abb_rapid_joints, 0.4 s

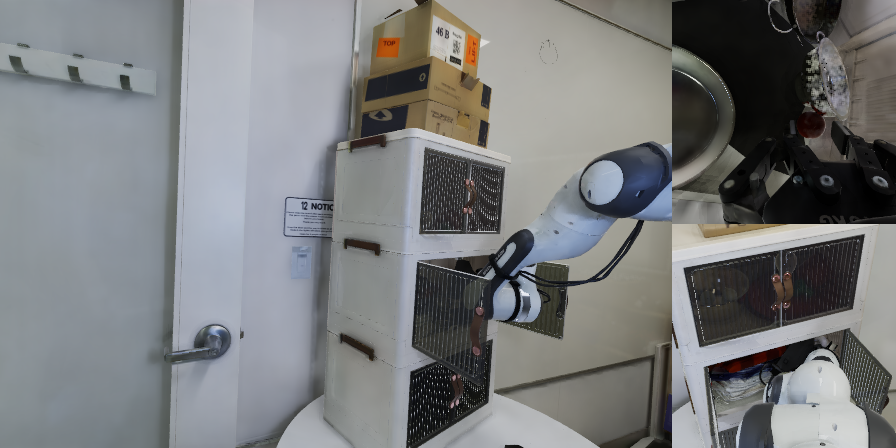R joints -26 68 0 -76 6 195 115, 779 -388 320, 67 -34 -66, 29 -70 66, 45. Camera 152 570 628, 82 -57 -4, -57 -82 5
MoveAbsJ [-25.8,68.5,0.5,-76.4,5.5,195.2,115.0], vmax, fine, tool0;
g_MoveTo 45.2;

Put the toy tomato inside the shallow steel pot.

MoveAbsJ [-29.1,73.5,5.2,-68.6,5.1,193.1,116.6], vmax, fine, tool0;
g_MoveTo 45.3;
